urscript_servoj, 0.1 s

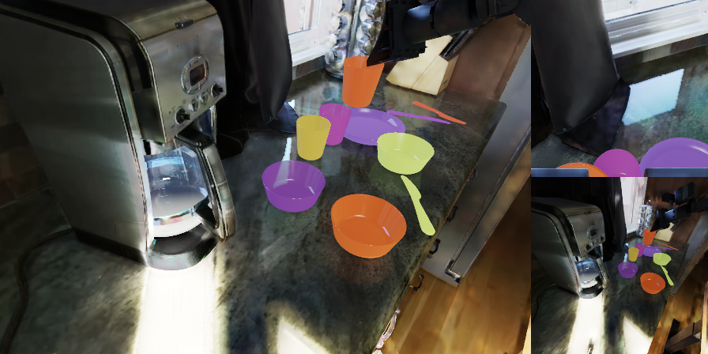R joints -8 108 110 -27 6 9, 539 -86 214, 88 -23 -42, -30 -95 -10, 5. Camera 271 548 411, 52 -60 -60, -75 -66 2
servoj([-0.1379, 1.8830, 1.9175, -0.4743, 0.1094, 0.1609])
rq_move(237)

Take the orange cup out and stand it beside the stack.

servoj([-0.1686, 1.7949, 1.5819, -0.1284, -0.0511, 0.0642])
rq_move(255)
